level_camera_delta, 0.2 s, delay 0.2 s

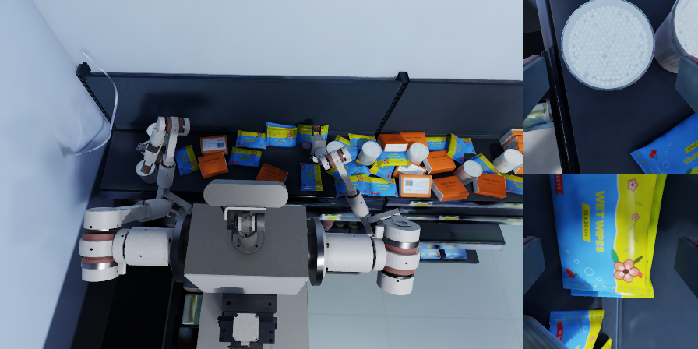R 226 1101 759, 3 64 76, 2 -77 64, 78. L -432 1053 604, -41 91 9, 21 0 98, 77. Camera 1171, 0 88 47, 100 0 0

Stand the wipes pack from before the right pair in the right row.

R497505472486530515499 L500500500500500500502
